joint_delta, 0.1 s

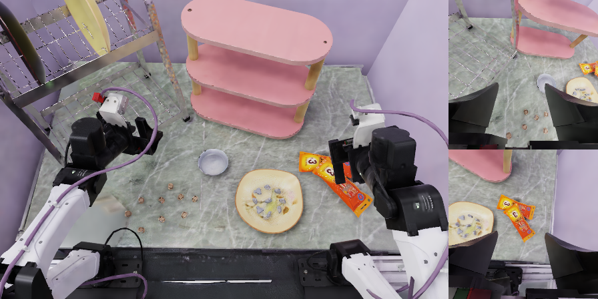R joints 8 40 61 -58 12 -11, 201 -314 278, 82 -8 -57, 10 -96 27, 87. L joints -8 57 34 4 18 -10, 324 199 208, 85 -44 -29, -37 -89 27, 87. Camera -174 7 947, 51 -2 -86, -1 -100 1

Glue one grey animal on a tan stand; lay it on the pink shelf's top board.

R539516500487532535460 L494504515440497520460
